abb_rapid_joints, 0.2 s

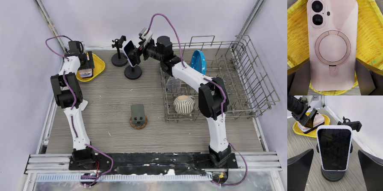R joints 31 123 102 14 -23 -10, 517 78 248, 57 81 -11, 82 -56 11, 86. L joints 10 134 110 -29 0 0, 562 402 46, 58 10 -81, 17 -99 0, 76. Camera -173 32 968, 50 1 -87, -1 -100 -1
T_ROB_R: MoveAbsJ [30.9,123.3,102.2,13.8,-23.4,-9.8], vmax, fine, tool0;
T_ROB_R: g_MoveTo 85.9;
T_ROB_L: MoveAbsJ [9.8,134.5,110.5,-29.4,-0.1,-0.2], vmax, fine, tool0;
T_ROB_L: g_MoveTo 75.7;

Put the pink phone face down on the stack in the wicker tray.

T_ROB_R: g_MoveTo 87.0;
T_ROB_L: MoveAbsJ [9.7,135.2,110.8,-30.0,0.4,0.0], vmax, fine, tool0;
T_ROB_L: g_MoveTo 87.0;
